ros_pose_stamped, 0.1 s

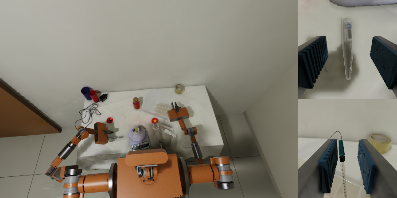R 612 -258 109, 97 13 -18, 14 -99 0, 22. L 388 283 65, 9 -57 -82, -99 -13 -1, 46. Camera -94 -11 1376, 52 -2 -85, -8 -100 -2
right_pose: {position: {x: 0.6116, y: -0.2582, z: 0.1089}, orientation: {x: -0.766, y: -0.052, z: -0.639, w: 0.045}}
right_gripper: {position: 0.0218}
left_pose: {position: {x: 0.3879, y: 0.2835, z: 0.0649}, orientation: {x: 0.716, y: -0.630, z: 0.230, w: 0.193}}
left_gripper: {position: 0.0460}

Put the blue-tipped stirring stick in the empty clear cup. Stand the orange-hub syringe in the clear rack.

right_gripper: {position: 0.0215}
left_pose: {position: {x: 0.3877, y: 0.2835, z: 0.0648}, orientation: {x: 0.716, y: -0.630, z: 0.230, w: 0.193}}
left_gripper: {position: 0.0461}
